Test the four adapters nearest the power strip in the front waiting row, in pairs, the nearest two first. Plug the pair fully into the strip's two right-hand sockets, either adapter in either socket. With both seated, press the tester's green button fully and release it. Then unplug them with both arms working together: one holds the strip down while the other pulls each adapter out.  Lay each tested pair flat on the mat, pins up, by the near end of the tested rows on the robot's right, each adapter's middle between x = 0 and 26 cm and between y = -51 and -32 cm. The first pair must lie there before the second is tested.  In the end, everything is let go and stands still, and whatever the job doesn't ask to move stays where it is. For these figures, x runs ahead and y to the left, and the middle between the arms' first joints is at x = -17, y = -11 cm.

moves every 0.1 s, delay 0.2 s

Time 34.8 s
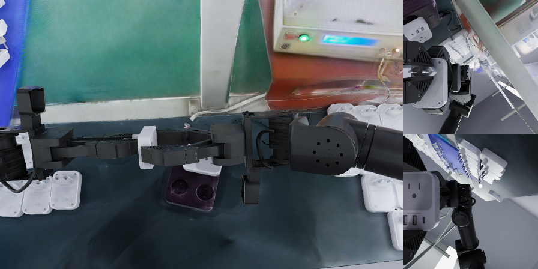C571 R473645294400500496502418442082e608611262 L474649296600500503502419441024e377598236

R507501500 L493501500
R512501499 L488501500
R514504498498501496490 L486502500501500501500
R513506496497503492490 L486503499502501501500
R512506495496504491490 L489503499509503504500
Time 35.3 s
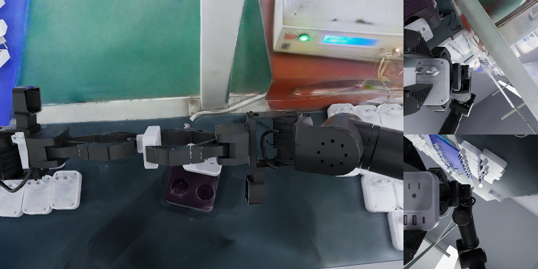C571 R476646294400501497501418443082e610610261 L472649296600500503502420441040e377598235

R511506493495504490490 L492503500515504506500
R510507492495505489490 L494500501517505506500
R510506493496505489490 L494501501518505507500
R510507492495504489490 L493501501518505506540
R510506493495504490490 L493502501518505506540
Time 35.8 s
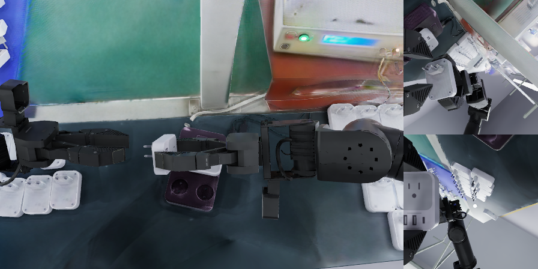C571 R481650291402519505481415450082e616605257 L467651294599510497504434425040e376596234

R510506493495505490490 L494502500518506507540
R510507492495505489490 L494501501518505507535
R510506492495504489490 L494501502518505506523
R510506493496504489490 L495502500517506506513
R510506493496505489490 L495502501517505506505
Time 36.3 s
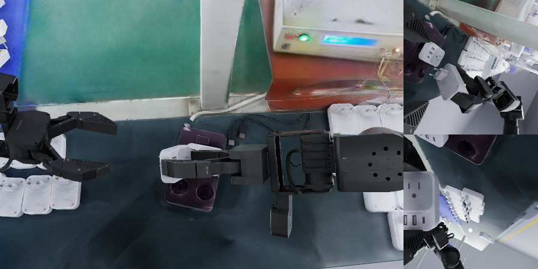C571 R486654289408538510461417460082e620601254 L465652294597524493503460408089e375595233

R509506493495505490490 L494501501518505506500
R509506493495505490490 L494501500518505506500
R509506494496505490490 L495501500518505506500
R508506494496504490490 L495501500517506506500
R509507494495504489490 L495501500517506506500
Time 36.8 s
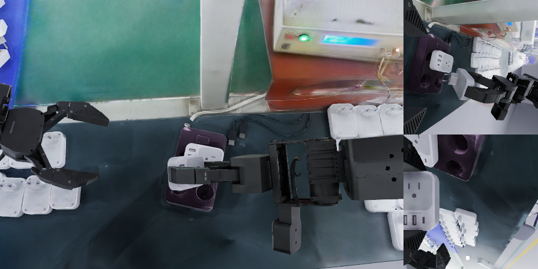C571 R491659285420559515440425472082e622598253 L461654294591540493495494400102e374593231

R507506495495505489490 L495501501518505507500
R504506495495505490490 L495501500518505507500
R503506495495504490490 L497499500518506506500
R503506496496504490490 L497500500517506506500
R502505497496504490490 L498499500513510507500
